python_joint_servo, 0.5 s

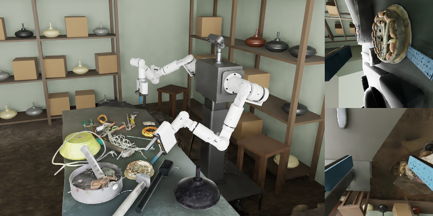R joints -37 53 70 -99 59 132 29, 412 -414 48, 1 3 -100, 3 -100 -3, 94. L joints -109 -93 125 -101 48 85 34, 625 441 65, 79 45 -42, -36 -21 -91, 94. Camera 1035 1737 821, -32 -88 -34, -94 34 0
right.servo_j([-0.648, 0.929, 1.219, -1.722, 1.031, 2.306, 0.509])
right.gripper.move(0.094)
left.servo_j([-1.903, -1.617, 2.188, -1.770, 0.845, 1.488, 0.588])
left.gripper.move(0.094)

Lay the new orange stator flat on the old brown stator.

left.servo_j([-2.133, -1.791, 2.133, -1.805, 0.705, 1.866, 0.765])
left.gripper.move(0.041)
